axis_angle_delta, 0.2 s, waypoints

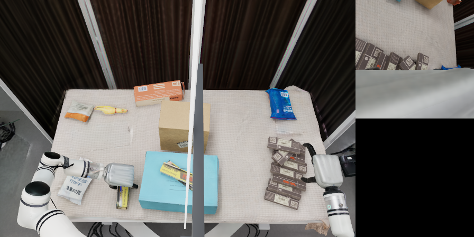R 365 -401 202, 48 51 -71, 83 1 56, 106, tips -24 62 142, -31 155 142, -31 76 88, -43 78 70, -59 76 60. L 306 248 44, -22 3 -98, 3 -100 -4, 55, tips 0 84 128, 17 127 150, 19 75 87, 34 77 76, 49 78 63. Camera -33 17 1200, 49 2 -87, 3 -100 -1

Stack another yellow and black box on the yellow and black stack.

left position: 0.4 0.4 4.3; rotation: 0.03 -0.20 0.98 5.0; gripper: 6.6; thumb: 0.0 -0.1 0.1; index: 0.0 0.2 0.0
